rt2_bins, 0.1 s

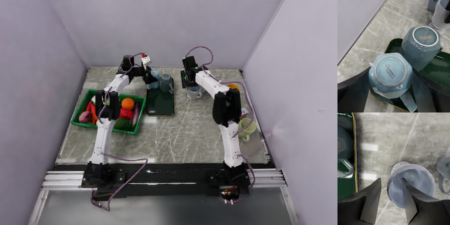R 539 -141 89, 57 1 -82, 11 -99 7, 42. L 626 73 91, 33 -91 -25, -94 -34 2, 76. Camera -124 9 863, 51 -3 -86, -2 -100 2

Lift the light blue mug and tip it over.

0 128 128 133 128 128 128 133 127 128 133 128 128 128 155
